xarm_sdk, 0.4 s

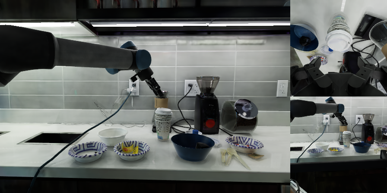R 836 269 242, 52 -22 -82, 38 93 0, 85. Camera 340 -415 319, 51 85 -10, 86 -51 0
arm.set_servo_cartesian([836.3, 268.5, 241.8, -179.8, 34.6, 158.1])
arm.set_gripper_position(848)

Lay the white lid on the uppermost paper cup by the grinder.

arm.set_servo_cartesian([835.6, 268.4, 243.6, -179.8, 34.7, 158.0])
arm.set_gripper_position(850)
